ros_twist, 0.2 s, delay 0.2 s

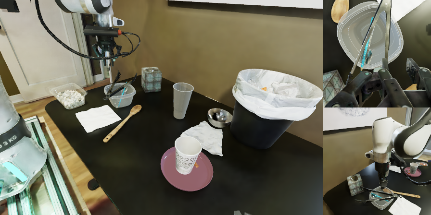R 438 313 226, 0 0 -100, -77 64 0, 35. Camera 90 -447 501, 58 60 -55, 74 -67 6

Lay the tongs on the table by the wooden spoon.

twist: {linear: {x: 0.010, y: 0.006, z: -0.123}, angular: {x: -0.01, y: 0.01, z: -0.05}}
gripper: {position: 0.035}
